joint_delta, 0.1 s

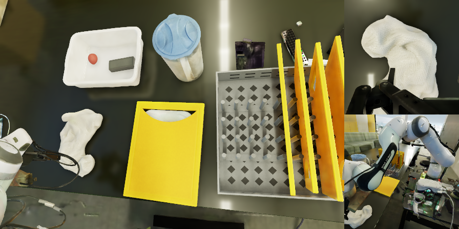R joints 20 50 31 -92 -33 133 60, 478 492 137, 1 0 -100, -7 100 0, 88. Camera 453 -195 906, 25 24 -94, 6 -97 -24

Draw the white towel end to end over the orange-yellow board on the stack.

R513528481511493521504499
